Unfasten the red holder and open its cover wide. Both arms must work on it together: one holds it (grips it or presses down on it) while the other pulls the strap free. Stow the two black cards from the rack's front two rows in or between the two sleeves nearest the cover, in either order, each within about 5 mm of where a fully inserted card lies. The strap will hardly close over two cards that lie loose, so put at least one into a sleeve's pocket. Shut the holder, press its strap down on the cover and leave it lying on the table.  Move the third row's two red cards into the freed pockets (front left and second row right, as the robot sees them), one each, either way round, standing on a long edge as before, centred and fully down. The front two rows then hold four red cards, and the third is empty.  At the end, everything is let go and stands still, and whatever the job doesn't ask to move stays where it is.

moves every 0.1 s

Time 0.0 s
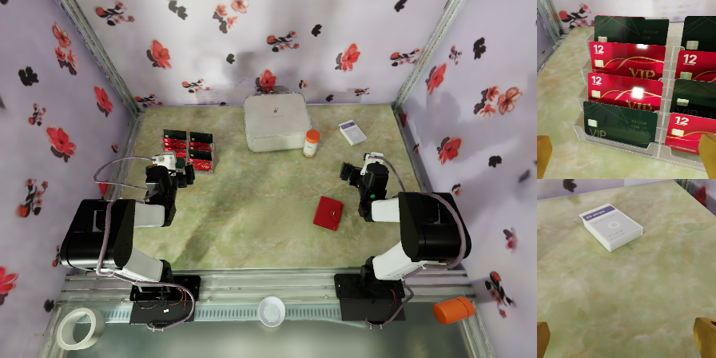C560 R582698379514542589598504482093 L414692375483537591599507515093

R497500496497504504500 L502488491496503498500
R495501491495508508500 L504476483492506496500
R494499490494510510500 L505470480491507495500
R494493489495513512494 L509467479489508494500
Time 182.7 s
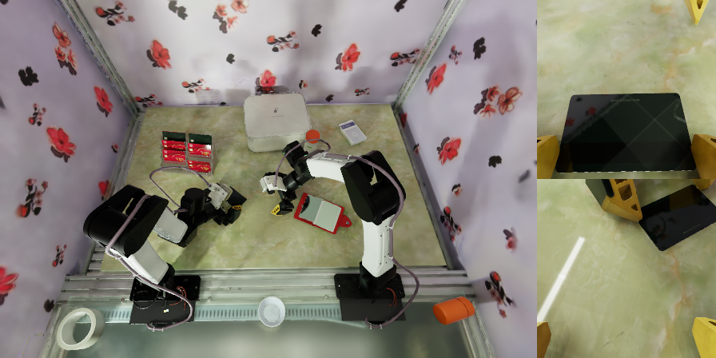C560 R497710347432569474462497592092 L466712351555554564577499436084

R497503483495484496500 L525504476498513501500
R498504483495485496500 L524505476498513501500
R499504484495485496500 L524504475498513501500
R502504484495489496500 L523505475498513501500
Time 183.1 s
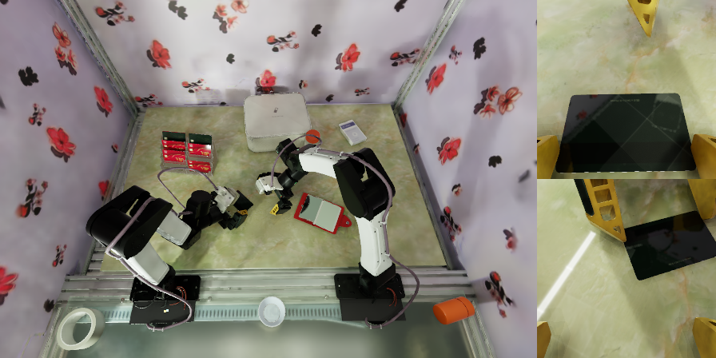C560 R495710346437570467451497587092 L471712347559554560572499430084

R504504485495492496500 L522504474498513501500
R506504486495495497500 L521504474498513501500
R505504488495497497500 L520505475498513501500
R504504490495498497500 L515504479498511501500
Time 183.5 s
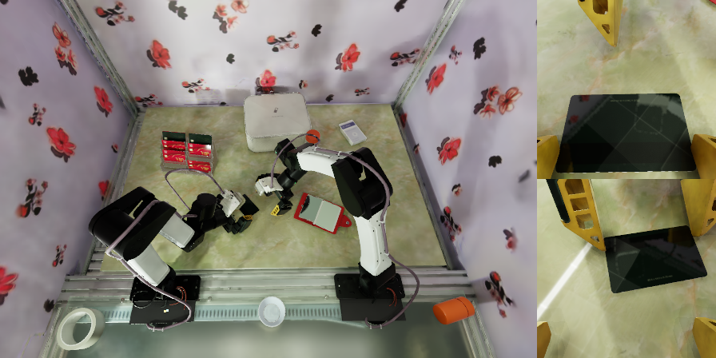C560 R495710345439570464447498585092 L477712343564554555566499425084

R504504491495498497500 L514504479498510501500
R503503492496498498500 L513504479498510501500
R502501494497499498500 L514505478498511501500
R501500496 L510504482498509501500
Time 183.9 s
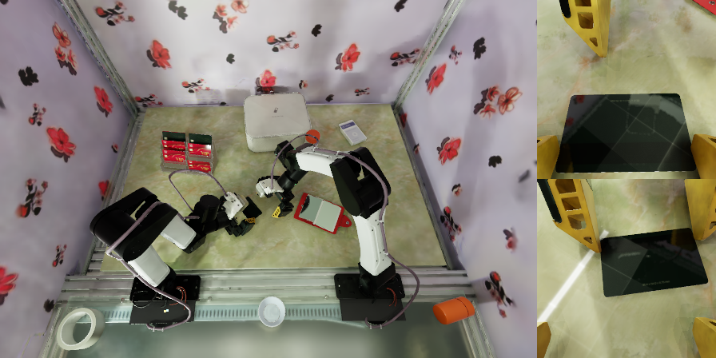C560 R496711343441570460445502584092 L480712341566554552563499422084

L510504482498509501500
L511504481498509501500
L512504479498510501500
L512504479498510501500
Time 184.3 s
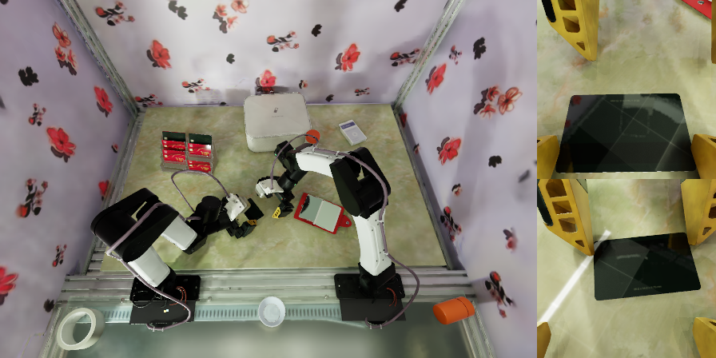C560 R496711342442570459445503584092 L481712340567554551561499421084

L509505482498509501500
L507504484498508501500
L506504485498507501500
L505504485498507501500
L505504486498507501500
L506504485498507501500
L506504485498507501500
L506504485498507501500
R496501502501499501500 L504504487498506501500
R494502502501498501500 L502504489498505501500
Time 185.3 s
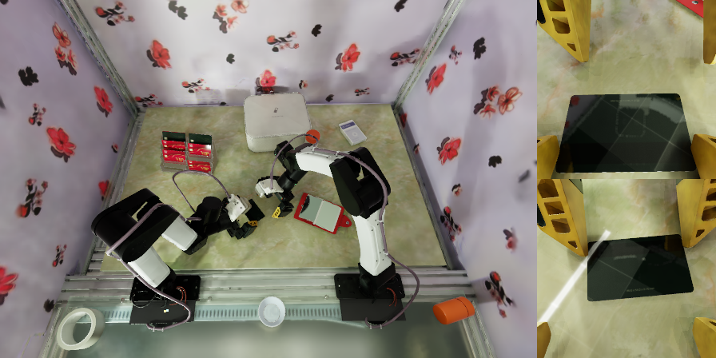C560 R495711343442570459445503584092 L482712339568554550560499420084

R491503502500497500500 L500504491498504501500
R491503501500497500500 L498504493498504501500
R492503499500496500500 L498503493498504501500
R494503498499496500500 L500502491498504501500
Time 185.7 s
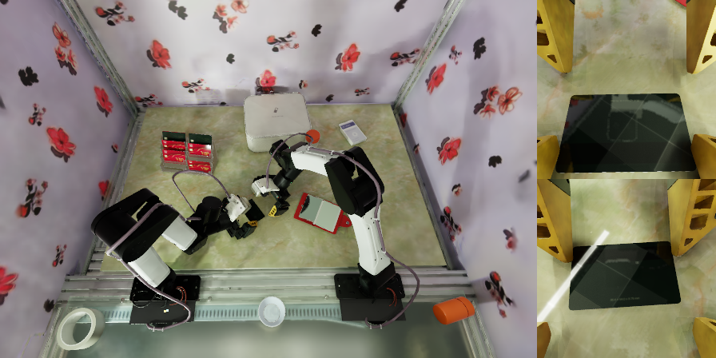C560 R492712344442570459443502582092 L482712339568554549559499419084

R496502498499497500500 L500502491498504501500
R496503497499497500500 L500501492498504501500
R495502497499496500500 L500500492498504501500
R496502497499497500500 L500500492498503501500
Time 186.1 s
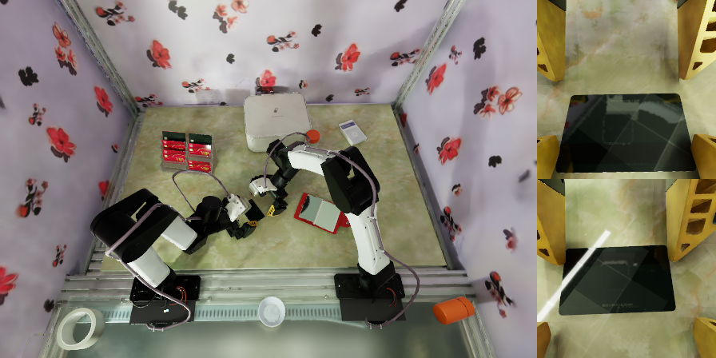C560 R491713344443570457442502581092 L482712339569554549559499419084

R498501496 L500500492498503501500
R501501495 L501500492498503501500
R502500496 L501500492498503500500
R502500496 L501500493498503500500
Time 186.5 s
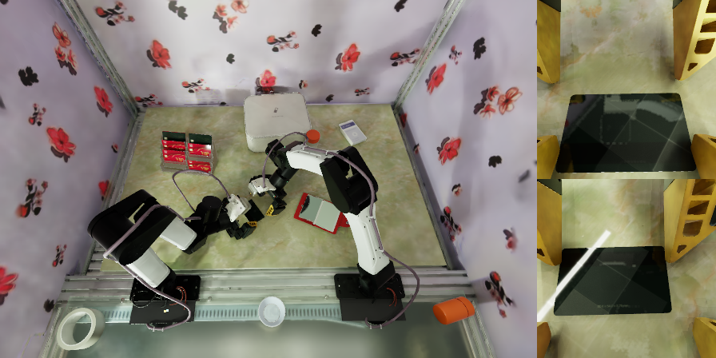C560 R490713344443570457441502581092 L482712338568555548559499419084

R501500496 L501500494499503500500
R501500496 L501500494
R501500497 L501500495
R500500498 L501499496
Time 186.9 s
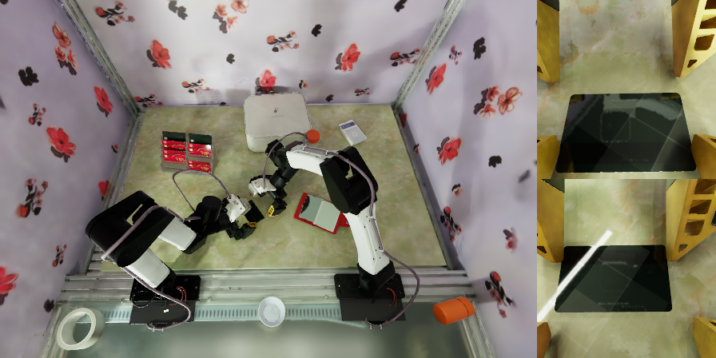C560 R490713344444570456440502580092 L482712338568556547558499418084

R500500498 L501499496
L501500497
L501500498
hold
hold
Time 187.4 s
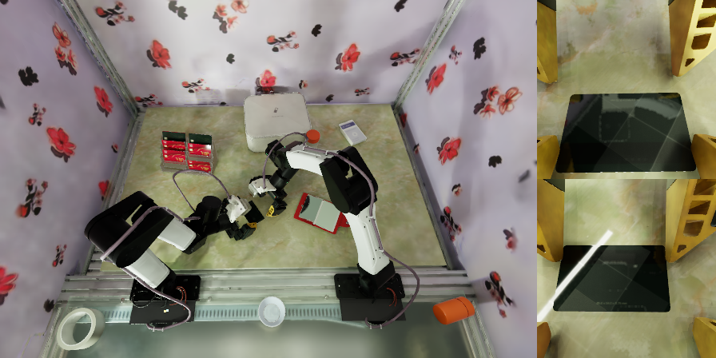C560 R490713344444570456440502580092 L482712337569556546557499418084

R500501497 L500499499
R499501496
R499501494500501500500 L500498500
R500502493500502500500 L500496501
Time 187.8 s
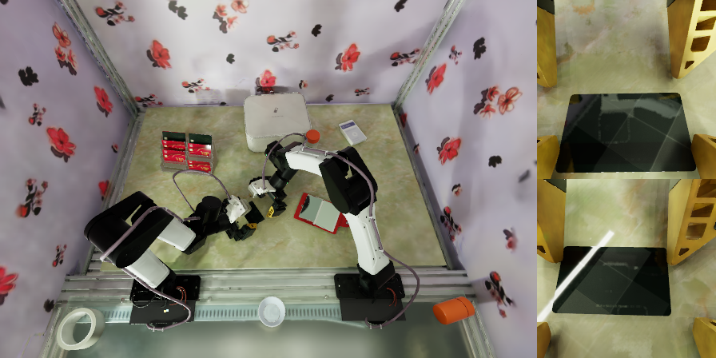C560 R490713343444570455440503580092 L482712337569556546556498417084

R500501494500503500500 L500496502
R499499496501504500500 L500497502
R501499497502504498500 L500497503
R501499498502503498500 L500497504
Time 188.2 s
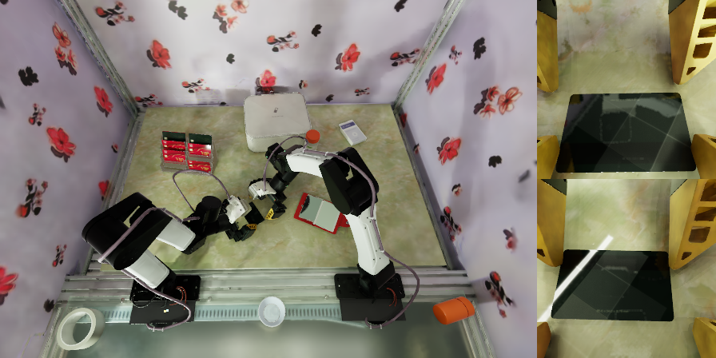C560 R489714341442568455441502580092 L482712336570556545555498417084

R501499498502502497500 L500497504
R502499499502502497500 L500497504
R502499500502502497500 L500497504
R503499500502502497500 L500497504
